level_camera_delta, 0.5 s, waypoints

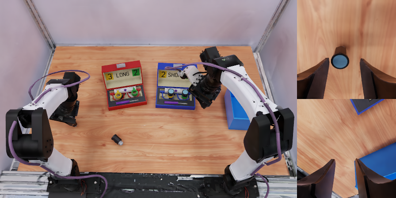R 213 787 474, -20 97 16, 59 -1 81, 35. L -354 879 454, -45 89 3, 2 -2 100, 50. Camera 942, -2 85 53, 100 2 0

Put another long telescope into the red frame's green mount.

R500500500500500500499 L497508493497501500469
